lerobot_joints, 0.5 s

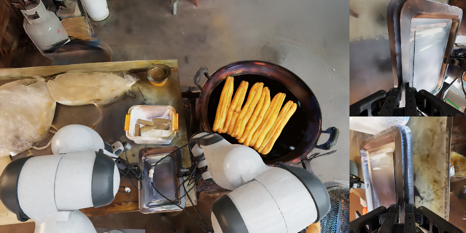R joints 44 10 -22 -156 90 140 -67, 308 -24 62, -5 62 -79, 8 -78 -62, 10. L joints -27 15 34 -154 -59 123 61, 291 164 61, -23 -65 -72, 7 -75 66, 10. Camera 69 -6 1148, 45 2 -89, 3 -100 0
{"right_j1.pos": 44.4, "right_j2.pos": 10.3, "right_j3.pos": -21.9, "right_j4.pos": -156.4, "right_j5.pos": 89.7, "right_j6.pos": 139.9, "right_j7.pos": -67.1, "right_grip.pos": 11, "left_j1.pos": -27.4, "left_j2.pos": 15.1, "left_j3.pos": 33.7, "left_j4.pos": -153.7, "left_j5.pos": -58.9, "left_j6.pos": 122.6, "left_j7.pos": 60.8, "left_grip.pos": 11}

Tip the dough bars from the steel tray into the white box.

{"right_j1.pos": 44.4, "right_j2.pos": 13.1, "right_j3.pos": -21.7, "right_j4.pos": -155.5, "right_j5.pos": 92.1, "right_j6.pos": 139.2, "right_j7.pos": -69.2, "right_grip.pos": 0, "left_j1.pos": -26.9, "left_j2.pos": 17.2, "left_j3.pos": 32.7, "left_j4.pos": -153.1, "left_j5.pos": -61.1, "left_j6.pos": 122.6, "left_j7.pos": 62.7, "left_grip.pos": 0}
